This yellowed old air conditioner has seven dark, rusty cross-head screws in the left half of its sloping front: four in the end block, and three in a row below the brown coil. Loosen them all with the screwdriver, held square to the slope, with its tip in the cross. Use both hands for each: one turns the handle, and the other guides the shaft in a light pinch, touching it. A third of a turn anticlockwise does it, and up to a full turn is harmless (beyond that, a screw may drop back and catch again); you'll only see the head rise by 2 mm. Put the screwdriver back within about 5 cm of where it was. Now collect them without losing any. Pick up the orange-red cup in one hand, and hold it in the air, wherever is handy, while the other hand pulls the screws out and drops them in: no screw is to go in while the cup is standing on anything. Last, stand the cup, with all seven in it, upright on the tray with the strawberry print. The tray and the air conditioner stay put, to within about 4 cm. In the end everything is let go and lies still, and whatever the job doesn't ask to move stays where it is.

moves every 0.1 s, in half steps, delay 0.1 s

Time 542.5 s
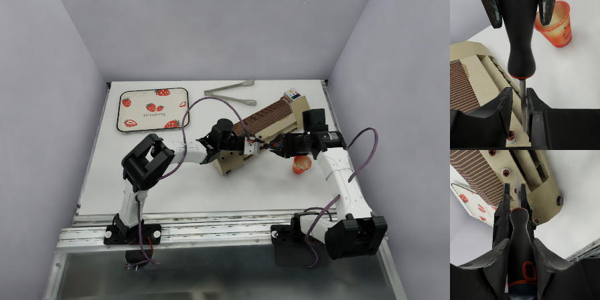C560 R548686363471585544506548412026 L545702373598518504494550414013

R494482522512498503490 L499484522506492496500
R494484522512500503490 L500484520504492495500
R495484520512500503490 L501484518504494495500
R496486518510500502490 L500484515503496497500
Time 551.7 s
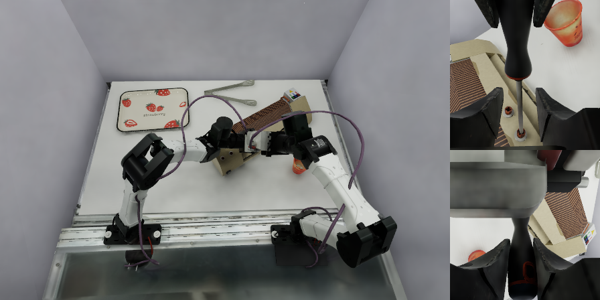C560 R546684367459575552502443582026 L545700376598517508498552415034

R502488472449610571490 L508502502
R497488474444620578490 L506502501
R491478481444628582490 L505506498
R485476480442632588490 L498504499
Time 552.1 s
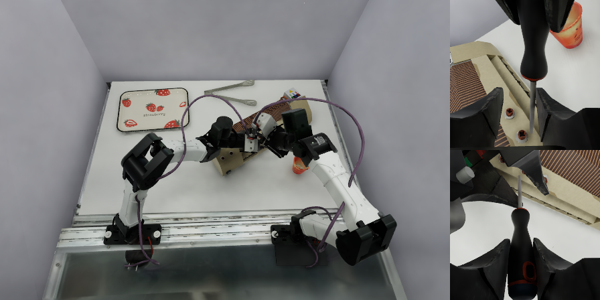C560 R546685364464575556560473576026 L545699376598516507497552415034

R483476479441636590490 L493504497501496498500
R479476479441636590490 L487504494
R479476479440636591490 L480504491
R481474480441636590490 L476504489
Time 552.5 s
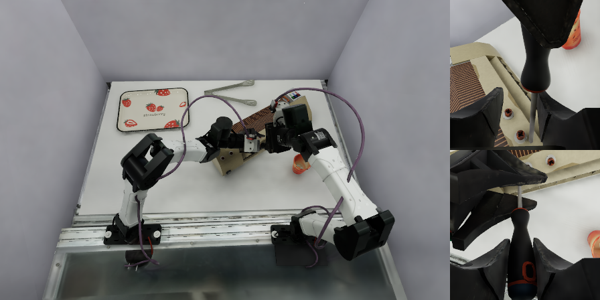C560 R543684363470576557595518526026 L545699375599516506497552415034

R483472484441636590490 L474502490
R487470490444636589490 L476504491
R490468493444636589490 L476508491
R492470498445638589490 L476510491
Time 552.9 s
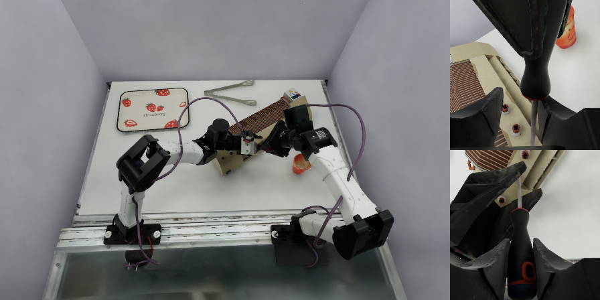C560 R540684362474581553575551459026 L542698373599515506498552415034

R493472501447638590490 L476512491
R497480497452626584490 L477514492
R502490490454612576490 L480518491497498505500
R503496484467578553490 L482522492497498505500
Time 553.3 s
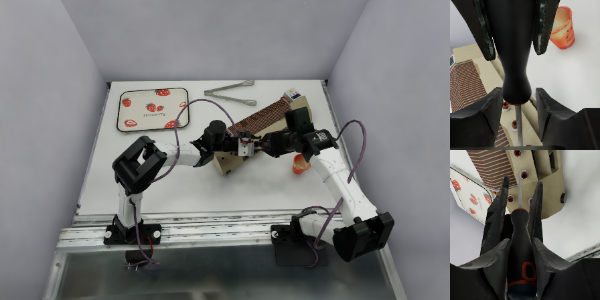C560 R538682363475583550514554417026 L540697371599514507498553415034

R504496482478546534490 L481524493497498507500
R502498486491518514490 L477528494497498507500
R501498487499500502490 L472528494497498507500
R501500487501494498490 L475530497497498507495
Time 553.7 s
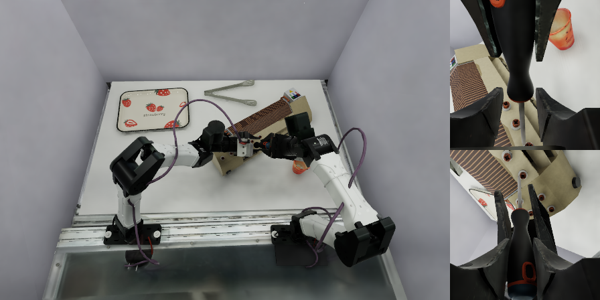C560 R539683363474584548485545412026 L539696370599513507499554416034

R500502485499494497490 L478530501497498507495
R500500485499494497490 L483528503497496507495
R501498483498494499490 L484530501497498507495
R501498483498494499490 L484530501497498507495
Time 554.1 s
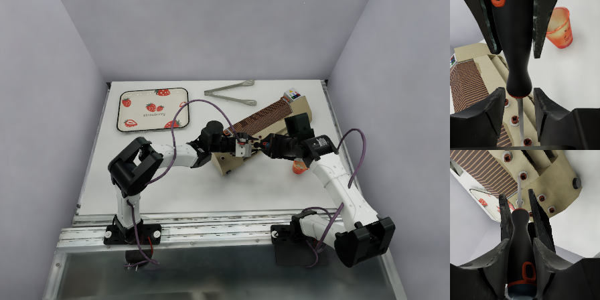C560 R539684363474584548485546412026 L538696370599513507499553416029

R501498483498494499490 L484530501497498507495
R501498483498494499490 L487528500497498507495
R501496483496494498490 L491518500497498505495
R501496483 L496510498498500504495
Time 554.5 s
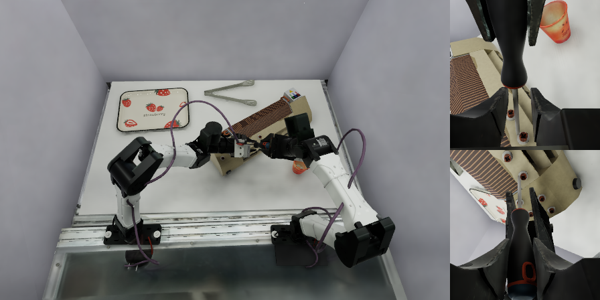C560 R539684363474583548485546413026 L536698370599515507498552415022

R500498485 L497506501499500502495
R500498485 L499502502502500501495
R501500487 L500504500500500500495
R501500489 L501506498
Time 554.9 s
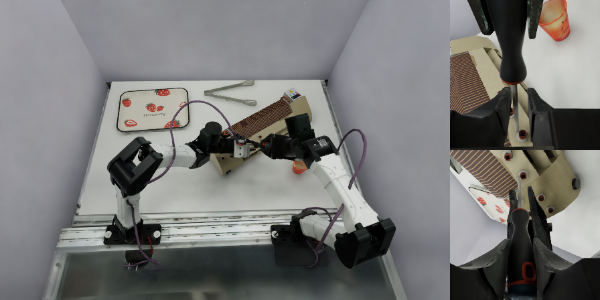C560 R539684362473583549487547413026 L536699370598516508498552415015

R500498491 L501506498
R499500493 L501504498
R499494506 L503498503
R498494508 L501496507
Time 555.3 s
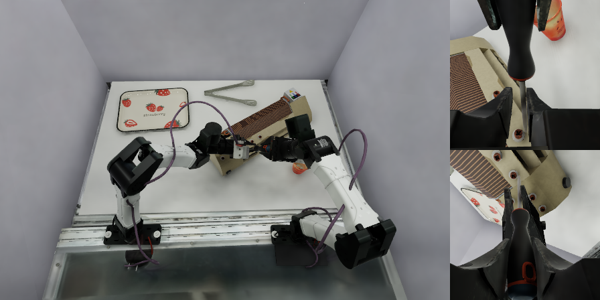C560 R539685360473585545488543411026 L536700369598517506496552414013

R498494508 L503496508
R498494508 L501496507
R500496509 L502496505
R500496509 L502496505
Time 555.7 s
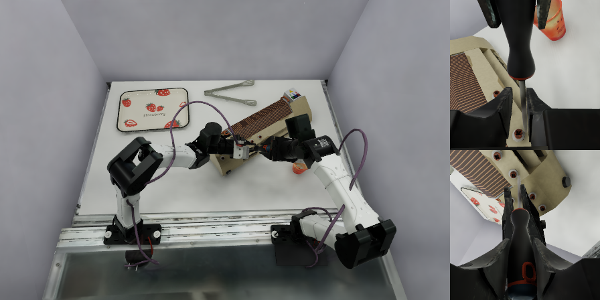C560 R539684360473585545489543411026 L536700369598517506496552414013

R500498509 L503496503
R500498509 L503496503
R499498506 L503496503
R499498506 L504496502
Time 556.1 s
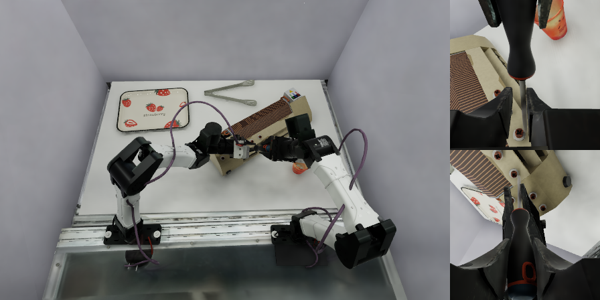C560 R539684360473585545489544411026 L535700370598517507497552414013

R500498504 L504496502
R502498505 L503498499
R503498503
R501500503
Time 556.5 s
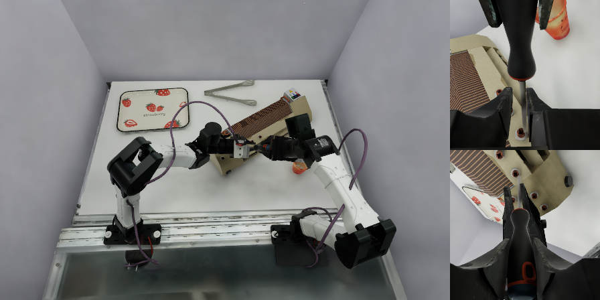C560 R538684360472585546488544411026 L535699370598516508498552415013

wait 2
R502502505501502498490
R505504509502504496490 L501500498
R503504508
R504504506
R505502504
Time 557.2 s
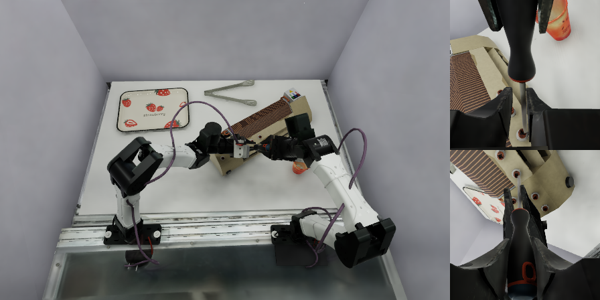C560 R539684361473585546488544411026 L536699370598516508499552415013

R505502504
R503500503
R503500503 L499504497
R503500503 L499504497
L499504497
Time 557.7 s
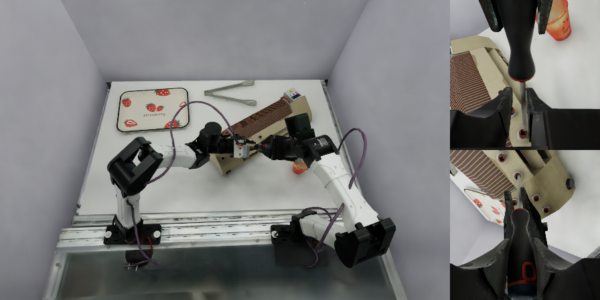C560 R539684361474585546488545411026 L536699370598516508499553415013

L499504497
L499504497
L499504497
L499504497
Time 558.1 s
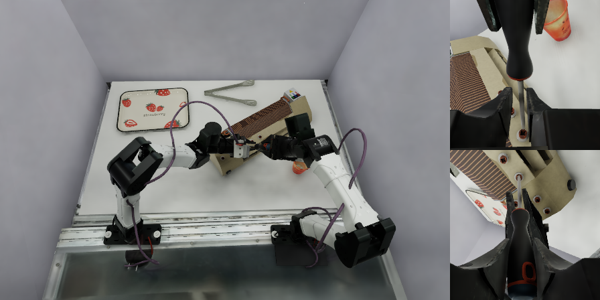C560 R539684361475585547487545412026 L536699370598516508499553415013

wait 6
R496504498
R495504497500496500490
R495504497
R496504498
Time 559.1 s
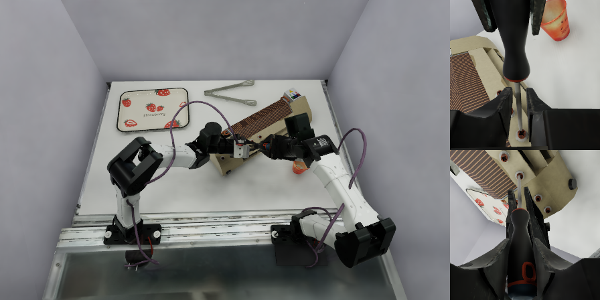C560 R539684362474584547487546412026 L536699370598516508498552415013

R497506497
R497506497
R499506497
R499506497
R499506497
R499506497
R499504497
R498504499
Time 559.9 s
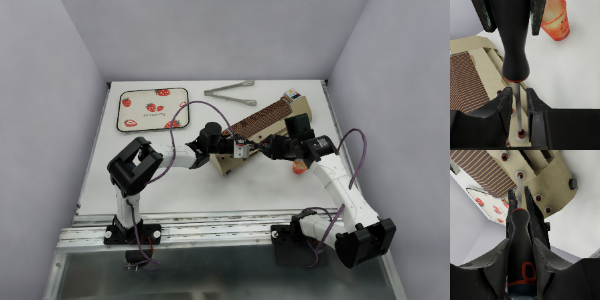C560 R539684362474584548487546412026 L536699370598516508498552415013

R498504499
R500504500
R500504500
R500504500
R498504499
R500504500
hold
R499506497
R498508495496500500490
R500508496
R500510496
R499508497
R499510497
R496512498
R496514500
R496514500
R496514500
R496514500
R496514500
R496514500
R496514500
R496514500
R496514500
R497514501
R496514500
R496512500
R496510498
R495508497
R495504497
R495502497
R495500497
R495500497
R495500497
R495502497
R495500497
R495502497
R495500497
R495500497
R495502497
R495500496
R497498497
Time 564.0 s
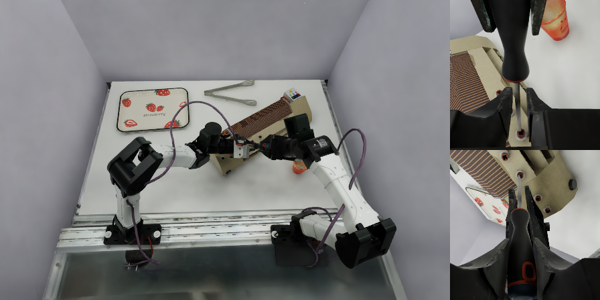C560 R538684361474584548489547412026 L536699370598516508498552415013

R497496497
R498494495
R498494495
R498494495
R498494495
R498494495
R498496495
R498496495
R499498493
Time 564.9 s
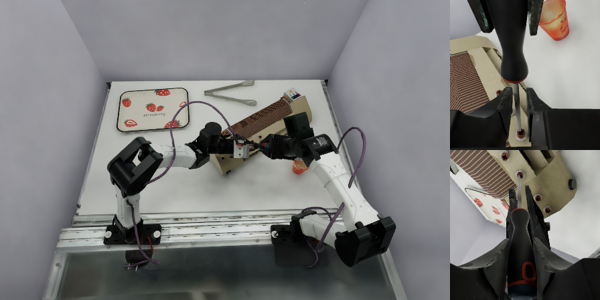C560 R538684362475584547489546412026 L536699370598516508498552415013

R498498495
R502496496
R502496496
R502498496
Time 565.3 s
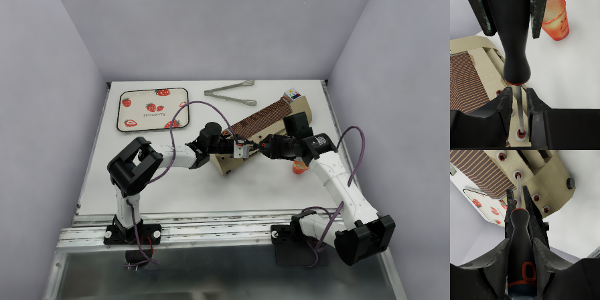C560 R538684361474585546488544411026 L536699370598516508498552415013

R502498496
R502496496
R502498496
R501498498
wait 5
R499498502
R499498502502500501490
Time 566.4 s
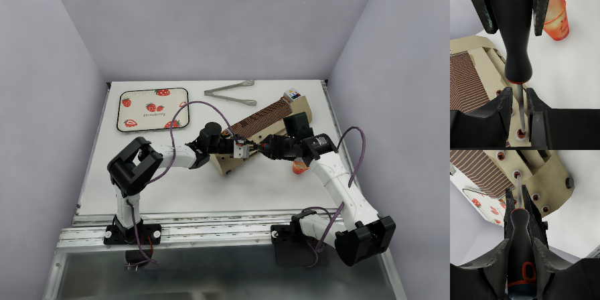C560 R538684361474585545489544411026 L536699370598516508498552415013

R500496504
R501494507
R499496506
R499494506
R499496506
R499496506
R499496506
R499496506
R499496506
R499496506
R499496506
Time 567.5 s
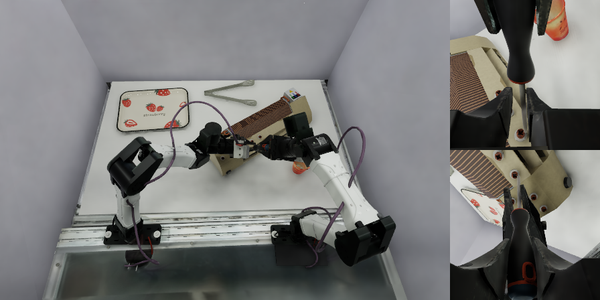C560 R538684360474586545489543411026 L536699370598516507498552415013

R500496504
R500498504
hold
hold
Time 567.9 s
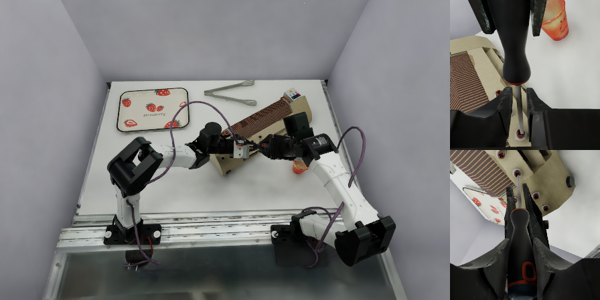C560 R538684361473585546488544411026 L536699370598516507498552415013

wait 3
R503502499
R502506501
R502508501
R499510502
R499514502
